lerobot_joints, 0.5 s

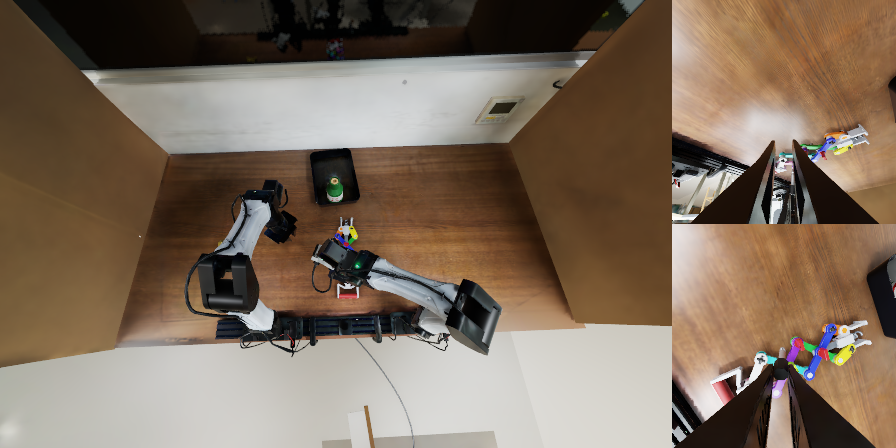R joints 57 88 56 -36 9 -11, 203 25 107, 33 22 -92, 89 -40 23, 15. L joints -5 102 76 -68 12 -58, 300 184 110, -11 -21 -97, 80 -60 4, 18. Camera 28 26 910, 37 0 -93, -4 -100 -1
{"right_j1.pos": 57.2, "right_j2.pos": 87.5, "right_j3.pos": 55.6, "right_j4.pos": -36.4, "right_j5.pos": 9.5, "right_j6.pos": -11.4, "right_grip.pos": 16, "left_j1.pos": -5.3, "left_j2.pos": 101.9, "left_j3.pos": 76.1, "left_j4.pos": -68.2, "left_j5.pos": 12.4, "left_j6.pos": -57.5, "left_grip.pos": 19}

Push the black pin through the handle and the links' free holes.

{"right_j1.pos": 57.0, "right_j2.pos": 88.8, "right_j3.pos": 62.8, "right_j4.pos": -55.9, "right_j5.pos": 1.5, "right_j6.pos": -24.9, "right_grip.pos": 0, "left_j1.pos": -7.3, "left_j2.pos": 96.9, "left_j3.pos": 67.7, "left_j4.pos": -61.3, "left_j5.pos": -11.7, "left_j6.pos": -72.4, "left_grip.pos": 18}
